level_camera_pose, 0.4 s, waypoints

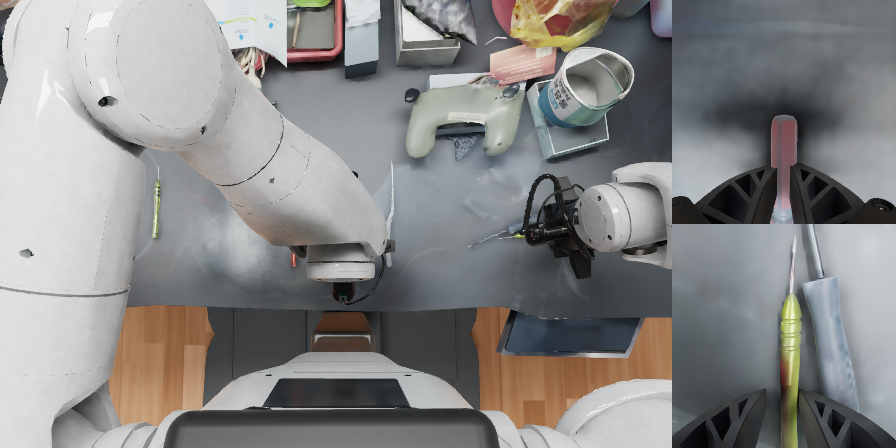R 338 841 71, 0 100 -1, -18 1 98, 19. L -4 842 43, 1 100 -1, -100 1 0, 13. Camera 854, -2 99 10, 100 2 0
R585710268500600499482501598019 L499710261501600499400501500013

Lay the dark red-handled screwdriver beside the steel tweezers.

R584711268500600499482501598017 L499710262500600500400500501000
